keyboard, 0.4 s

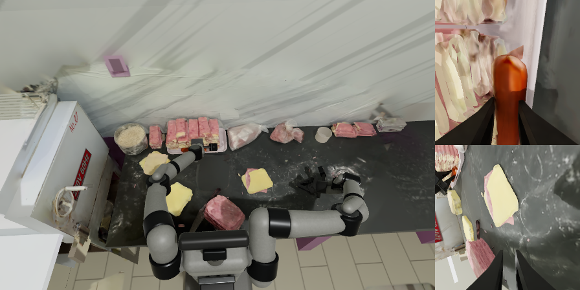R 388 1074 494, -74 56 36, 51 83 -24, 12. L -128 1145 760, -3 87 50, 4 50 -87, 22. Camera 1180, -1 82 57, 100 1 0

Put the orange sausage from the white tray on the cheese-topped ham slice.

R> x1 L> d15 r3 w2 i1 x4
